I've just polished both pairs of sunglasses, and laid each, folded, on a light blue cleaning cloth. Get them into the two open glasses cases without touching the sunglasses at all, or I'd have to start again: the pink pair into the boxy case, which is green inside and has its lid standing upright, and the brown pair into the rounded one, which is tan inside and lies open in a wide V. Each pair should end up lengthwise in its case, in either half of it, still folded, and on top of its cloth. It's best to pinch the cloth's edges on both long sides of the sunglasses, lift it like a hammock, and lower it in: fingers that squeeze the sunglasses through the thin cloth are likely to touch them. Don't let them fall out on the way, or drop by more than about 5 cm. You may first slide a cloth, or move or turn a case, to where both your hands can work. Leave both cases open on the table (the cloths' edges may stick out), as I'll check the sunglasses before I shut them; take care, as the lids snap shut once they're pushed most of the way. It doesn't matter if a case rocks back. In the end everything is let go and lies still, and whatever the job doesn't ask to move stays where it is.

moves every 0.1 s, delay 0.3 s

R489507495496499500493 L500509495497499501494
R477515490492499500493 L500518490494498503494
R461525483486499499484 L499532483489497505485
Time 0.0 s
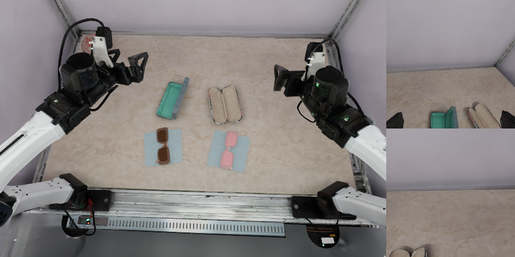C565 R569659373483532593598513514095 L456647376546522586587470461095

R453531480482500499488 L497539477486495505489
R451530479481502500482 L494544473483493505481
R452529479480504500489 L492546471482492505488
R453530478480505500483 L491549471481491505482
R453532478479505500489 L490552471480490506489
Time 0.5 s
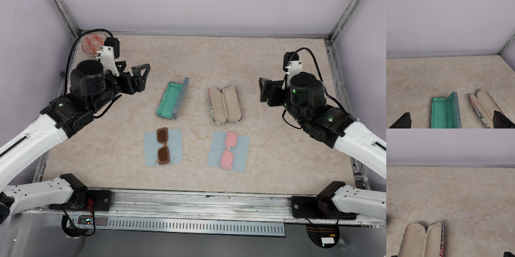C565 R552670366476548584597514520073 L458659370544536582589471465075

R453533477479504500484 L489553471480490505483
R453534477479504500490 L489552471480489505490
R451534477479503500486 L489553472479489504486
R448536475479502500492 L490553472479489504492
R447537474478501501489 L491556472479489504488
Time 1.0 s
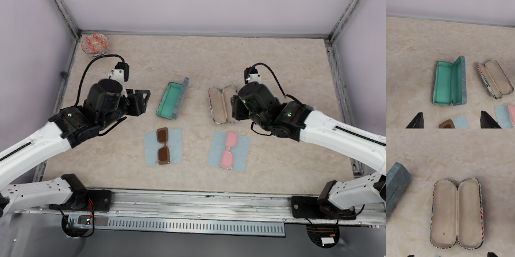C565 R530685358476570568597517517047 L457679359536558573593472477048

R446538473478500501493 L491558471478490504493
R446538472478499501493 L491557471478490503492
R446538472478499500500 L492555471478490502500
R446539472478498500500 L495553470479491500500
R447540472477498500500 L497552470479492500500
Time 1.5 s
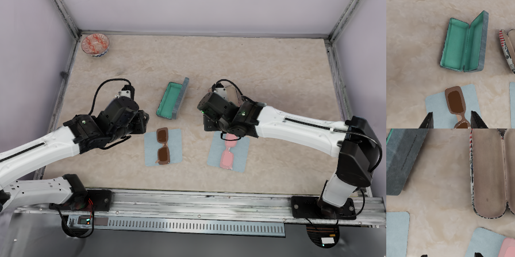C565 R507702350475585547597520514032 L455699348526577558596473492033

R456536474480498500500 L498543474482493499500
R465531477482499499500 L500535479485493498500
R481517482488500499500 L502520487490495497500
R491504489493500499500 L503509493495497497500
R499496493496501500500 L503502498498498497500
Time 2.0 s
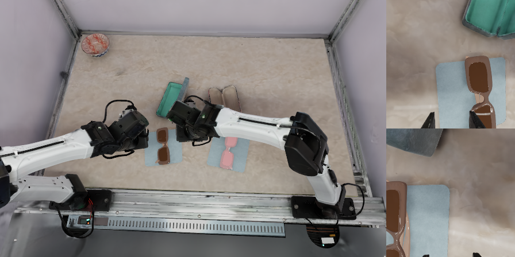C565 R487719343473593524596524513031 L453717338519590539597477506031

R499493496
R499493498
R499493499
R499494499
R499495500
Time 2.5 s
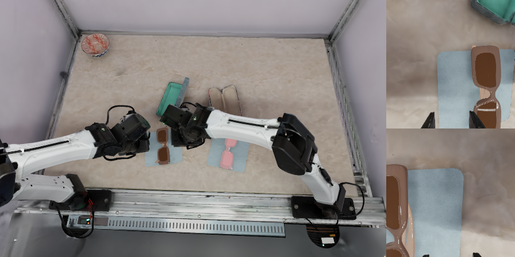C565 R485722340473595518596525511031 L454720336521591536596474509031

R500497499
hold
hold
hold
hold
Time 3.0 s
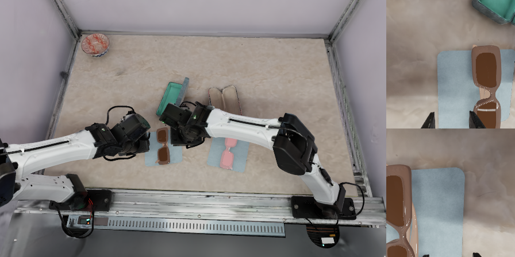C565 R485721340473595518596525510031 L453720336521591536596474510031

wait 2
R499508500501499499500 L500509499500500502500
R499515500501499498500 L500517499
R499516500 L499518499500500503500
R499521501501499497500 L499518500500499503500
R500524502501500497500 L501513503
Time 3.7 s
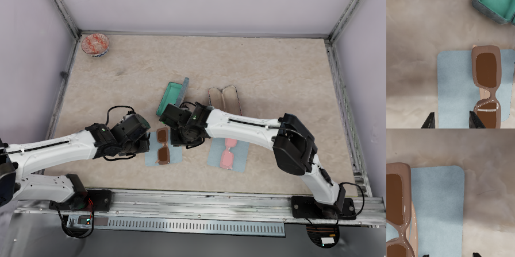C565 R484721340473595517596525510031 L453721336521591535596474510031

R501526502501500496500 L501513503
R501523502501500497500 L500510503
R501521502 L499509503502499502500
R501520502 L500508504
R502522502 L499510503502499502500
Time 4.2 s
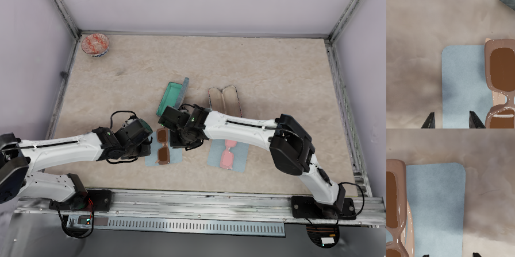C565 R484724339475595517597524511031 L453727335519592534597476511031

R503523502501500497500 L498508502
R505525501501500496500 L499507503
R505526501501500496500 L499506503
R505524501501500496500 L499506503
R505521501501500497500 L498505502
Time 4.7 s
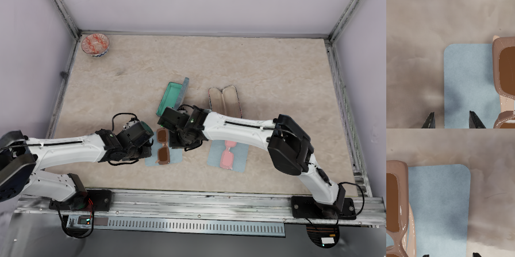C565 R483725340474595517596525511031 L453730335519592534597476511031

R506520502501500497500 L498503502
R506518502501500497500 L498502502
R505517502501500497500 L497502502
R505516502501500497500 L497502502
R505515502501500497500 L498501501
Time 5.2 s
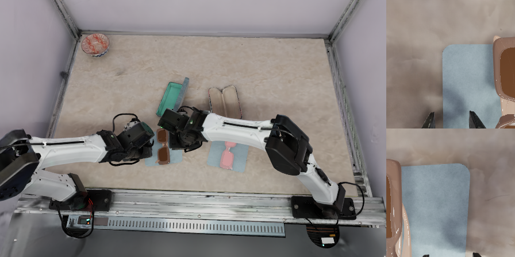C565 R483727339474595517596524511031 L454731335519592535596476511031

R505512502501500497500
R503506502
hold
hold
hold
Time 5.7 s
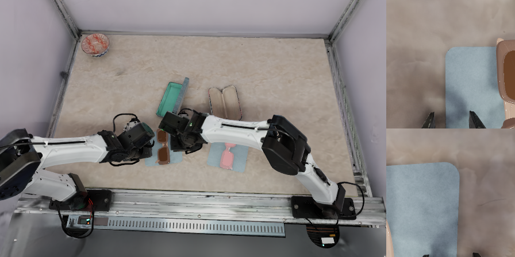C565 R484731339476596517597522511031 L453732335517592536597477511031

R500500501501500500469 L500500500499500500469
R500500501501500500469 L500500500500500500469
R500500500500500500484 L500500500500500500484
R501500499499500500492 L500500500500500500493
R501500499499500500492 L500499500500500500493
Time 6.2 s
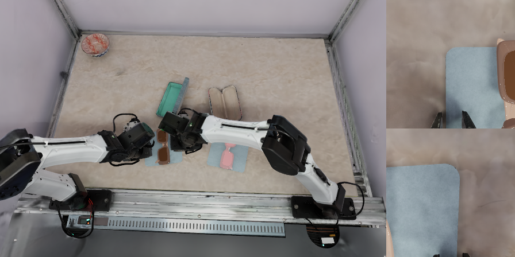C565 R484731340476595519597522511008 L453732335517592536597478511008

R501500498499500500492 L500500500500500500493
hold
hold
hold
hold
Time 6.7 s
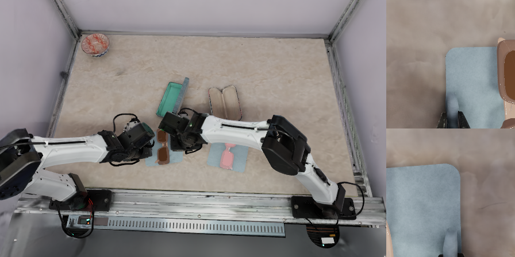C565 R484731340476595519597522511008 L453732335517592536597478511008

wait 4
R499492499 L501492500500500499493
R497484499499500502492 L503485500500500498493
R494476498500500505492 L506474501501500495493
R489467499501500509492 L510464501503500492493
R487458499503501512492 L513459502505499490493
R485450499504502514492 L516458503506499489493
R490442498504502514492 L520456502505499490493
R494437497503501513492 L522454501504499492493
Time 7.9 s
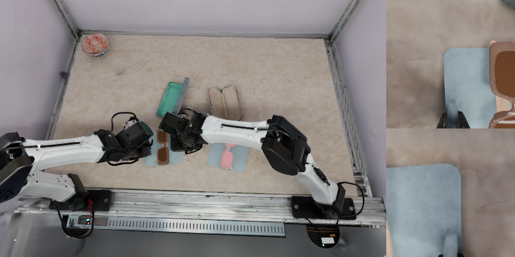C565 R484730339475595518597523511008 L454726335521590538596474511008

R506439496502501511492 L527452500503499494493
R517441496502501508492 L530453498502498496493
R532452498501501506492 L536463500501498497493
R540461500501501504492 L541475502500497498493
R548472507501500504492 L545488508500497499493
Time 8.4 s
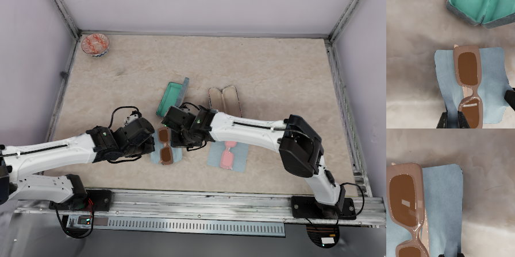C565 R484717338467592521594531512008 L462713334529587541593465509008

R549478515501500504492 L549491514501496499493
R546481525502499505492 L550489524502496497493
R540481532502498507492 L550488532503497497493
R533481539503497507492 L546488541503497497493
R530482544504496507492 L544487546503498497493
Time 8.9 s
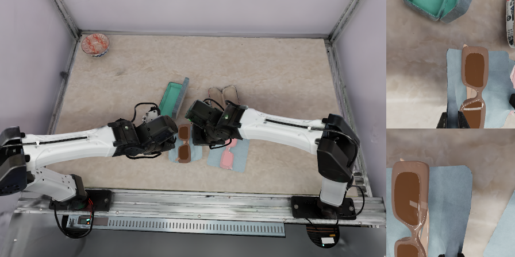C565 R506709338469593520595529508008 L481708335529587539593464510008

R525482549504496507492 L539488553502499497493
R523483551504496506492 L534489555
R519483554504495506492 L530490555
R514482556504494506492 L527492555501503499493
R509485556504494505492 L522492553501504500493
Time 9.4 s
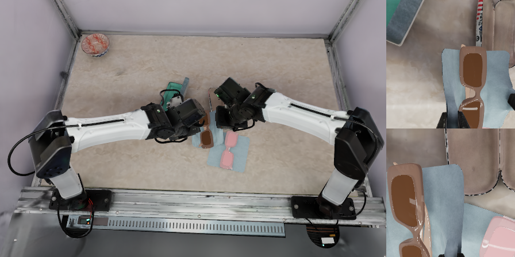C565 R523709354469593520595531506008 L499707351529586542592462513008

R509490552502494503492 L518493550500504500493
R506493541501495502492 L513493541500504500493
R503492534501495502492 L510493533500504500493
R499491520502496502492 L505493518499504500493
R497490510502496503492 L504492509500504500493
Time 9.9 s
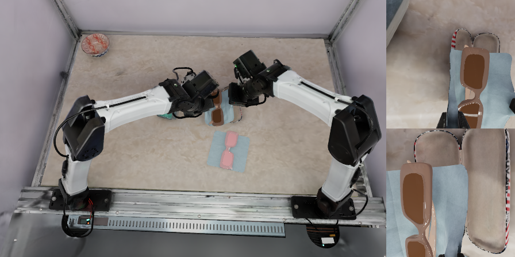C565 R531707374466591521594533507008 L508706371530585543591461514008

R496490505501497503492 L501492504500504500493
R495490505501498503492 L502492504500503499493
R496490505502498503492 L503491505501503499493
R496490506502499503492 L503490505501503498493
R496491506502499503492 L502492505
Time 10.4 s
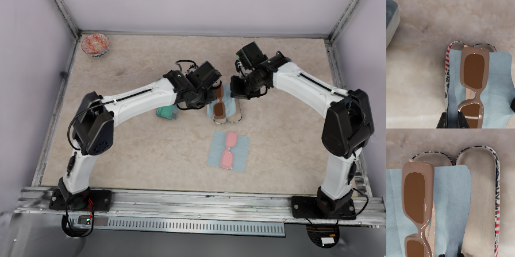C565 R532707378465592520594533510008 L509707374529586542592463513008

R497493506 L500496504
R498496504 L500497502
L502497501
L502497500
L502498499
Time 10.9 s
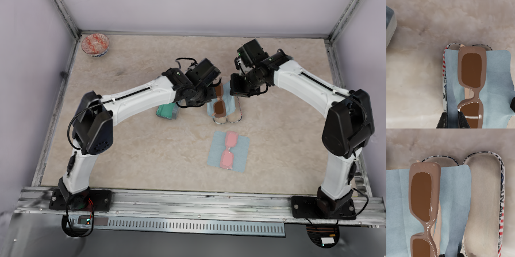C565 R531704379463590521593536512008 L509705376530586542592462511008

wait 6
R497504501500500502492 L503501501500499498493
R495508502500500505492 L506503502501499496493
R491519502499500508492 L509510504501499494493
R488531501498500510492 L511517504501499492493
R489539500498500508492 L507525502500499493493
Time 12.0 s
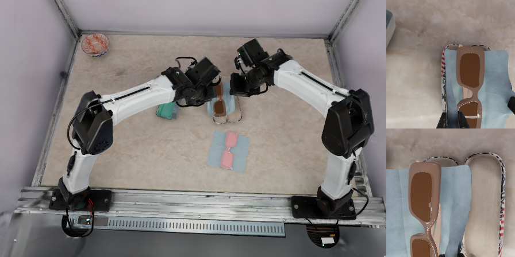C565 R531704379462590521592536512008 L510705376531585542592461511008

R488539500499501506492 L504529501499499495493
R493528501500501505492 L501523501500499496493
R497517502501501504492 L499518502500498496493
R498507501501501504492 L497514502500498497493
R499504500 L497509502
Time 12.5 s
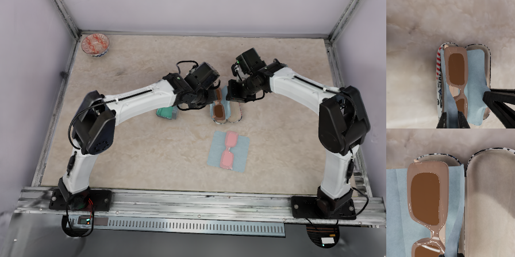C565 R528717380456588519590542512008 L513710376537583542589456509008

R500504499 L497505502
R501504498 L497504502
R501504498 L496505501
R501504498 L495506501
R501503498 L495505501
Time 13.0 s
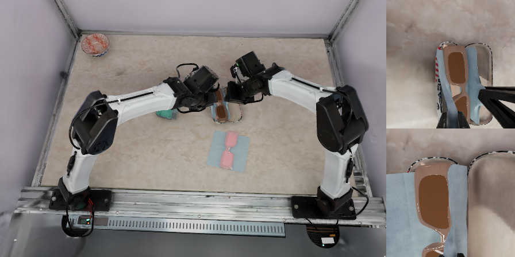C565 R527717380454586520589544513008 L513712377538582543588454509008

R501501498 L497502501
hold
L500497500
R500498499 L500497500
R501498499 L500497500
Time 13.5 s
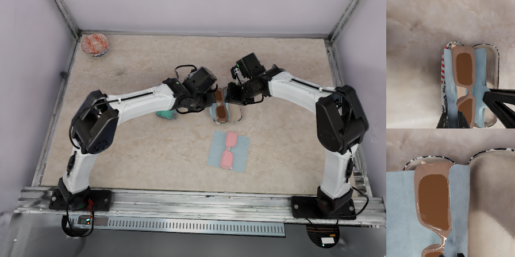C565 R528719380453586520588545512008 L512715377538582542588454511008

R501498499 L500497500
R500498499 L500497500
R500498499 L500497500
R500498499 L500497500
R501498500 L500497500
L500497500
R501498499500500499514 L500497500500500500514
R500498499500500499512 L500497500500500500513
R500498500500500499511 L500497500500500500512
R500498500 L500497500
R500498501 L500497500
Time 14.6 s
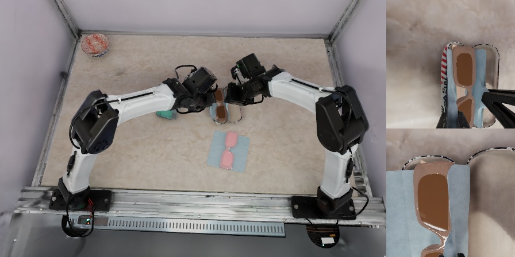C565 R528719380453586520588545511020 L512715377538582543588454511020

R499497501 L500497500
R501488502 L491496498
R502478503 L483495497
R507471492503503499507 L471489498500502501500
R511465482505506498507 L465484501500503501500
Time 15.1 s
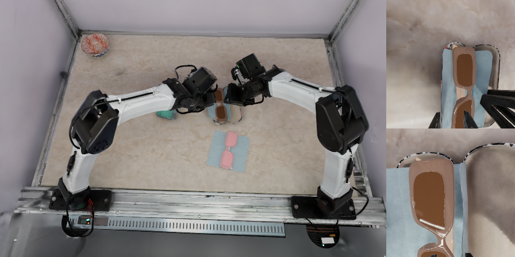C565 R528720379454587519589545511020 L512715377538582543588454511020

R516473463507510496508 L459481507500510503500
R520487447506514493500 L455483509500516505500
R519503438506517490500 L447494509499521508500
R519510441507519490500 L441506507498524510500
R521513447509521490500 L441521504498526510500
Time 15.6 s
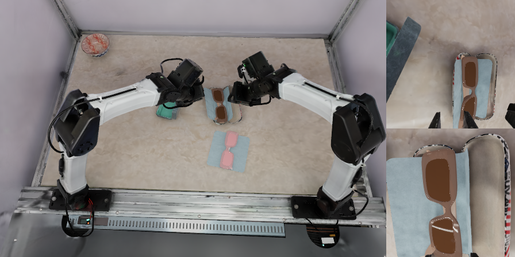C565 R533708369458587525591542507029 L499704381540581544587452509020

R523514451510523490500 L443529502498528510500
R523517453510523490500 L453541500498527508500
R523521455510523490500 L462549499499526506500
R523528465508521491500 L478550497500521504500
R523532475507519491500 L490548497501517502500
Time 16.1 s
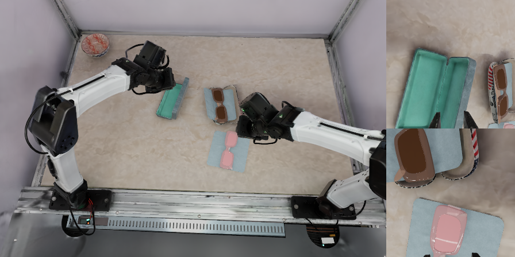C565 R538711341474590536595530495029 L473706389539584536592461491020

R519523491505515494500 L502536499501513500500
R513514501505512496500 L506530499500510500500
R508508506504508497500 L505525499498507500500
R506508505504505497500 L503523498497505500500
R506509504503503496500 L503524496497504500500
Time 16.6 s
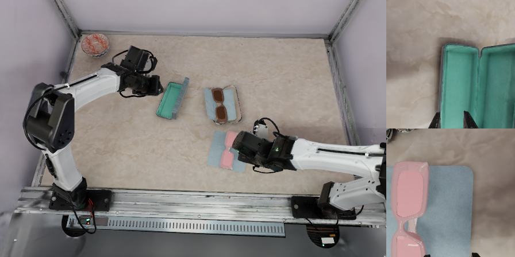C565 R542718329486589543595524481029 L466715389541585532591465477020

R506509504503502496500 L502524496496503500500
R505508503502502496500 L502522496496503500500
R503507501501501497500 L501514497497502500500
R500503501 L501504499
hold
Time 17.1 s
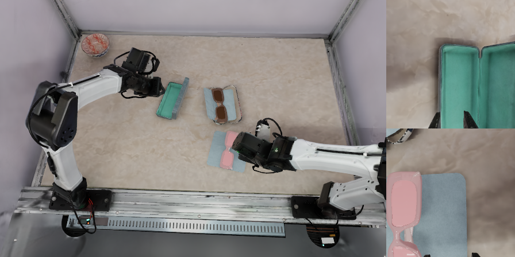C565 R544719330490589545595522478029 L467720388542586529590464474020

L500498500
hold
hold
L499498500
L499498500
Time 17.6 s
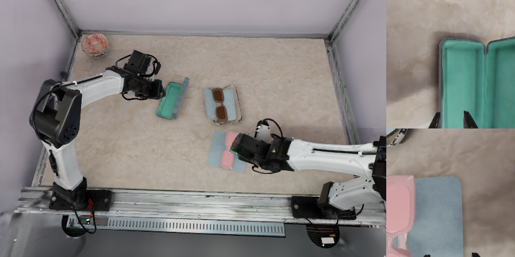C565 R544720330491588546595521477029 L467722388543586528589464474020

L500498500
L499498500
L499498500
hold
L499506499
L500513499
L500517500
L501515502
L501515503
L501517502
L501519502
L501519502
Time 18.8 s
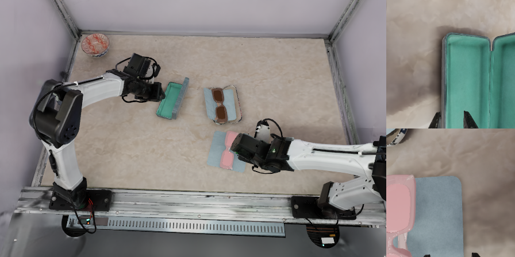C565 R544720330491588546595521477029 L466724387543585529589464473020

L501518501
L500517501
L500514501499499501486
L500512501499499501486
L500510501499499501492
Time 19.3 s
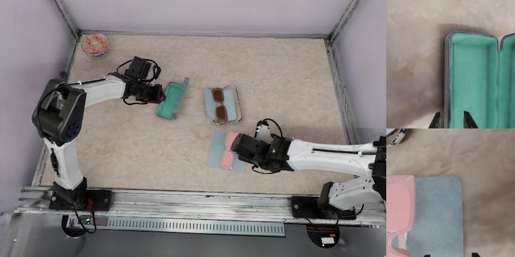C565 R544720330491588546595521477029 L467728387543585529589464473020

L500510501
L500510501
L500509501
L500509500
L499509499
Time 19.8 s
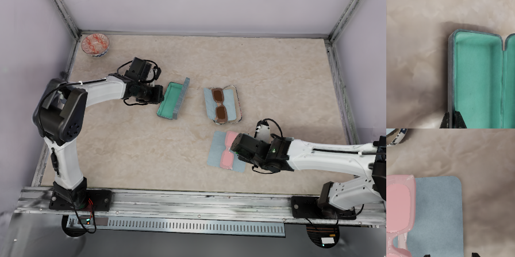C565 R544720330491588546595521477029 L467729388543585529589464473003

L498508498
L498508496
L498508495497500502500
L498508495497500502500
L498508495497500502500
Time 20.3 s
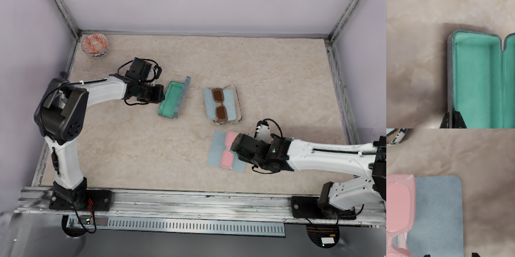C565 R544720330491588546595521477029 L467729389545584530589463472003

L498508495497500502500
L498507495497500502500
L498507495497500502500
L498507495497500502500
L498507495497500502500
L498508495497500502500
L500506492497497502500
L503505489497495502500
L508505483497489502500
L512505478497484502500
L517505469497480502500
L520503464496477501500
L519502463495476501500
L516502465495476500500
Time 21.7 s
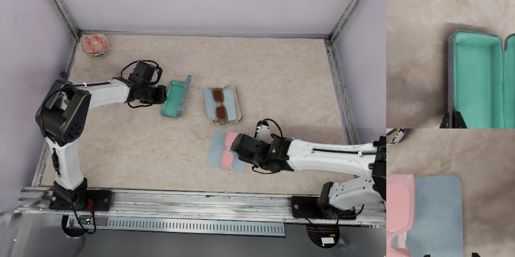C565 R544720330491588546595521477029 L471730387540584537591464482004

L510501471495480500500
L504500475495483500500
L499500481495488501520
L496499484495493501520
L496498488497496501514
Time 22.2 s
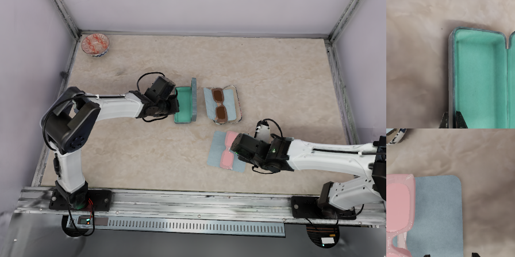C565 R544720330491588546595521477030 L479731379531583546593463505005

L495496492498498501500
L494496492498499501500
L493497491498499502500
L493484488
L493472486
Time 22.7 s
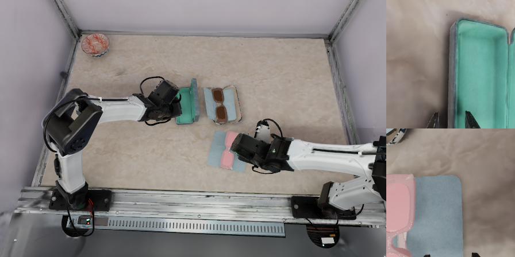C565 R544720330491588546595521477030 L480731376529584545592462510023

L501462475498503502500
L511453468500506500500
L522452459500510499500
L528454455499512499500
L535463454498514500500
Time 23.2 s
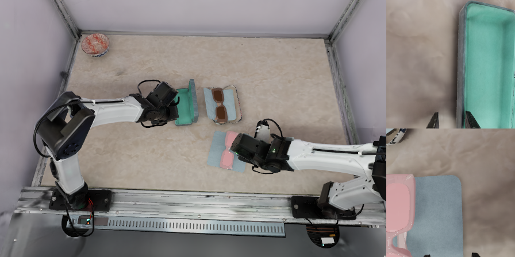C565 R544720330491588546595521477030 L477727367524589538595470511024

L541468455497515500500
L555473463497515499505
L565479469497516499505
L572493479496515499505
L572508483494514501500
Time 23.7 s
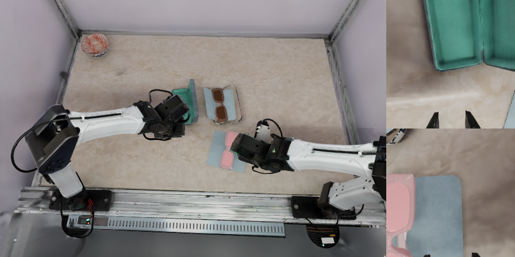C565 R544720330491588546595521477030 L486719345524593527597477494025

L562512489495511501500
L556508495496509499500
L539498499499507497500
L527491502500504495500
L517488503501503494500
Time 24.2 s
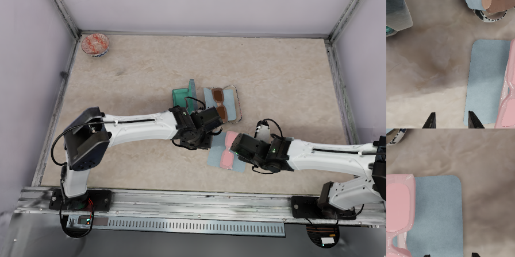C565 R544720330491588546595521477030 L507723336521596517597483481029

L517487504501503493500
L519487505501503493500
L519487505502503493500
L517488505502503493500
L512493504502502495500
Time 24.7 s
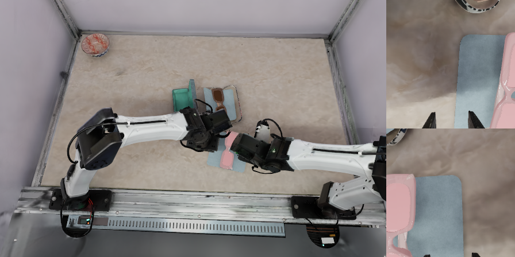C565 R544720330491588546595521477030 L510724336520597515597484480029

L508497503501502497500
L506497502
L505498502
L503500501
hold
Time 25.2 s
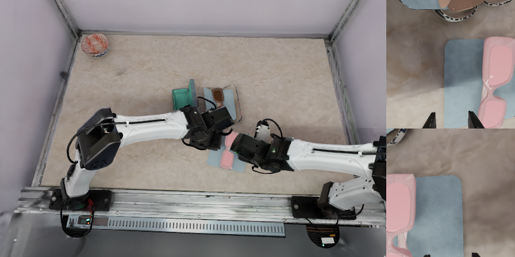C565 R544720330491588546595521477030 L514721336525596515595479477029

hold
hold
hold
hold
hold
